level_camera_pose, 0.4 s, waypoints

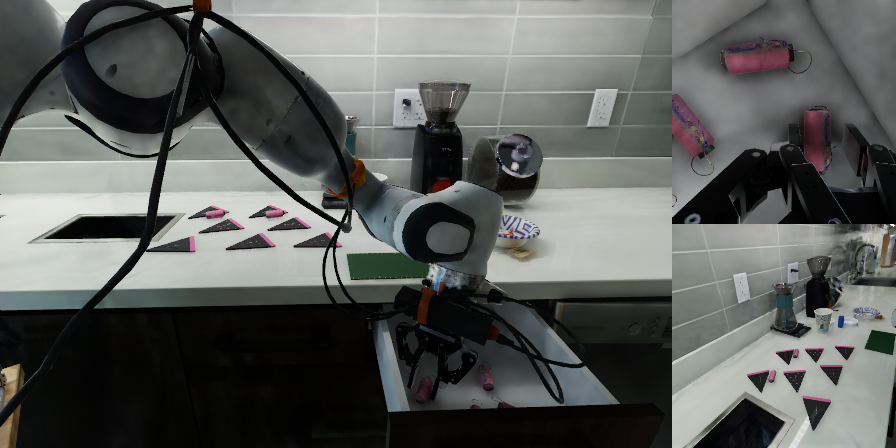R 149 489 466, -21 96 -21, -85 -8 52, 37. Camera 351, 0 38 93, 100 0 0
R537622367479596479415492552037

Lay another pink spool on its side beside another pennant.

R538623367479596480415493551000
